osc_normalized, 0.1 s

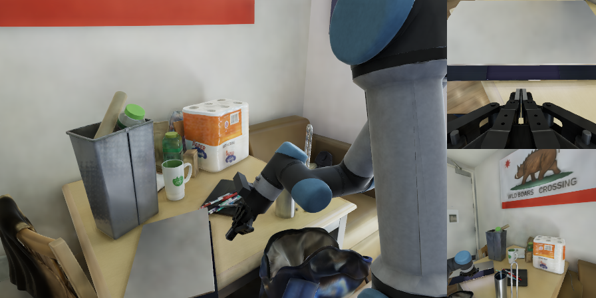R 492 153 89, 25 52 -82, 90 -44 -1, 1. Camera -60 508 603, 80 -48 -36, -53 -85 -3

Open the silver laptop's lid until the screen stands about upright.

[0.007, 0.016, -0.027, 0.000, 0.000, 0.000, 1.00]
